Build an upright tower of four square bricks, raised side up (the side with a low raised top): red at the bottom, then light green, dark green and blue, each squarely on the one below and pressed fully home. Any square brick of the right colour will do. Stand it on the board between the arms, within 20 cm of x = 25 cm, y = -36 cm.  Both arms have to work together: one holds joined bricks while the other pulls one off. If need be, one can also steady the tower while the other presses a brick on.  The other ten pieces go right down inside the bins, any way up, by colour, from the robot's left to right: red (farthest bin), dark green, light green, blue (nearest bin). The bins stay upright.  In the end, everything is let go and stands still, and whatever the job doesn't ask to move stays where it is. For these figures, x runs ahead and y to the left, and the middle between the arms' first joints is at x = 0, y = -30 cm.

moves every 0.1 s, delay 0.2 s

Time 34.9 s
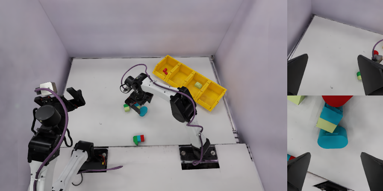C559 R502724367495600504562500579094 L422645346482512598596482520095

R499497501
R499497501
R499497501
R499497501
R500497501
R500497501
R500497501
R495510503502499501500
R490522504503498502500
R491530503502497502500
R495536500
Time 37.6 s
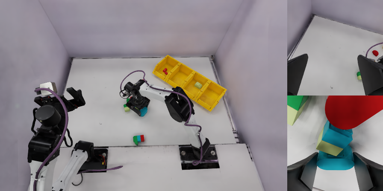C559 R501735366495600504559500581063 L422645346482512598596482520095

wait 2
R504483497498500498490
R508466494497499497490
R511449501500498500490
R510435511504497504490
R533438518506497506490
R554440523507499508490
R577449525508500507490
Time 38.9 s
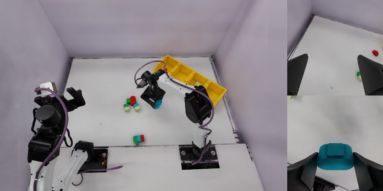C559 R530719373494600507560498580063 L422645346482512598596482520095

R578476524511497505490
R578475524512497504490
R578475524512496503490
R577475524512496501490
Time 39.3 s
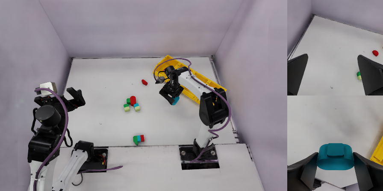C559 R556716379493599511562496578063 L422645346482512598596482520095

R578477523512496500490
R578477521512497499490
R579475522512497498490
R580472527514499497490
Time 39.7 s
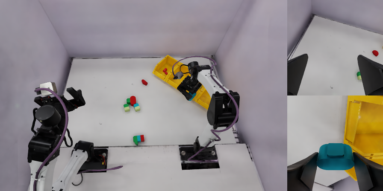C559 R582714385494598518564490576063 L422645346482512598596482520095

R581469535516500495490
R571482536516500495490
R562497533514500495490
R539516523510499497490
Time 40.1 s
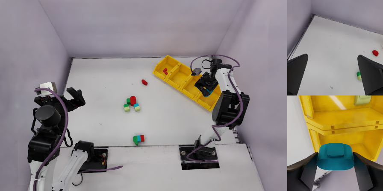C559 R608710392499596528567480572063 L422645346482512598596482520095

R523526518508499498490
R508535510505499500490
R502539505503499501490
R501531504503500502490
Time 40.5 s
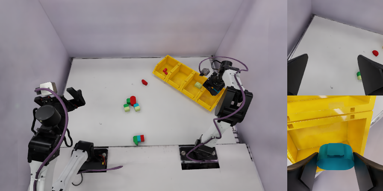C559 R617720394502595531566476571063 L422645346482512598596482520095

R501522504503500502490
R502507507505500501490
R502498509505500501490
R502493508505500501514
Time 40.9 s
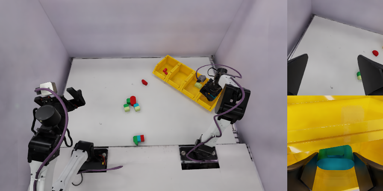C559 R617731392500596528566479572063 L422645346482512598596482520095

R502492507504500501512
R502493506504500501511
R501493505503500501500
R501493504503500501500
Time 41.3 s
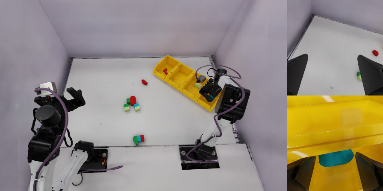C559 R617732393500595530566477572074 L422645346482512598596482520095

R501493503
R502493503
R503493503
R502493503
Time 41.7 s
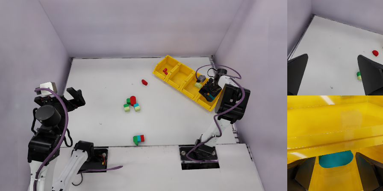C559 R616732394499595530566478572074 L422645346482512598596482520095

R502494503
R501494503
R501494503
R501495502
R501496501
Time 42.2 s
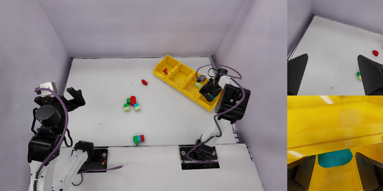C559 R617731394499595531566477571074 L422645346482512598596482520095

R500497500
R500498500
hold
hold
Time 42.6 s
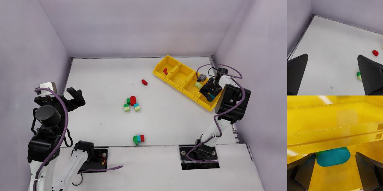C559 R617730395500595532566476571074 L422645346482512598596482520095

hold
hold
R498485493497501501500 L514510510493508503469
R495469487494502503500 L527520519486516507469
R491451496499503503478 L547533529478526511478
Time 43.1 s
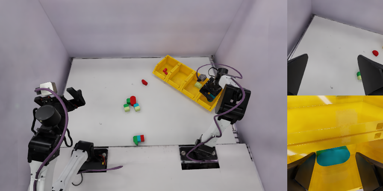C559 R617728394499595531566477571074 L423646347484514598597482518075

R487441506504504503478 L561541532473533513500
R465456512506503505484 L570544524473536515500
R445474515506502508500 L572543515475537515500
R421497515504499511500 L572542503477537516500
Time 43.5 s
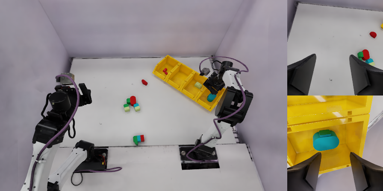C559 R617711398501592538568471568052 L438658358507537593600494495064

R412508517504499513500 L569540496479536516500
R411512517504499514500 L567541486480536516500
R413514518505500515500 L566543480480535517500
R413513520505500516500 L561542471481535517500
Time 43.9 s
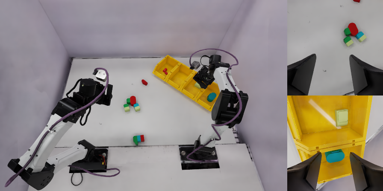C559 R592708403491590543566473571052 L462674360529563572591504459064

R413514521504499516500 L559542466482535517500
R413515521502499517500 L553544459482535518500
R412519522501498517500 L549544454483535519500
R412520525499497517500 L543544448483535519500
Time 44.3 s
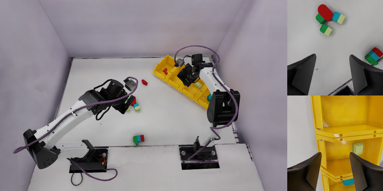C559 R562708409475584547565478573052 L484691349537583541566508425064

R411517527500497517500 L538544444484534519500
R411514527499496517500 L533543441485533519500
R411514524498496518500 L530542440487532518500
R412514525498495517500 L521538451489526515500
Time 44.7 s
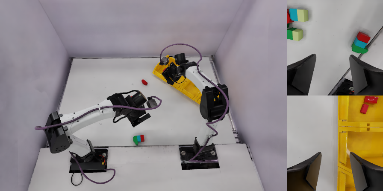C559 R536710415460580546562487577052 L498708333528595516535505406064

R413515526498494516500 L512535461492520511500
R427519523498495513500 L500527477494511508500
R441525519498496511500 L495522486496506505500
R465533509497498507500 L491517491496503504500
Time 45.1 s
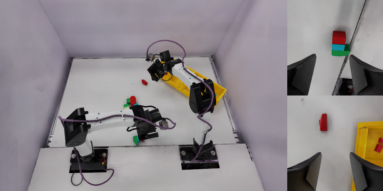C559 R514711422448574543558494581052 L504718322519598505517502401064

R481537503496499504500 L491512492497503504500
R488530501497500502500 L493507493497503503500
R491526499497500502500 L494504494497503503500
R492526498496500501500 L493504494497502503500
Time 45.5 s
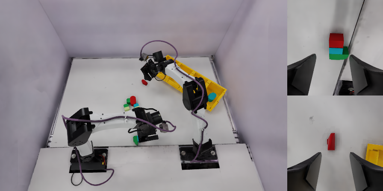C559 R507715425444572542557497582052 L503721322518598504516501401064

R493527496496500500500 L493504493497502503500
R493527496496500500500 L493504494497502503500
R494527496496500500500 L493503495498502503500
R494526496496500500500 L494502496499501502500
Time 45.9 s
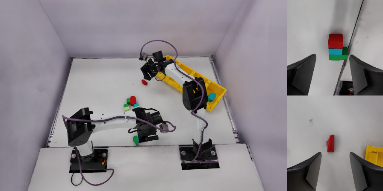C559 R507715425443571542557497582052 L503721321518598503515500401064

R496518496497500500500 L495501497
R497506498 L496500498
R499496501 L498499500
R499493502 L499498501
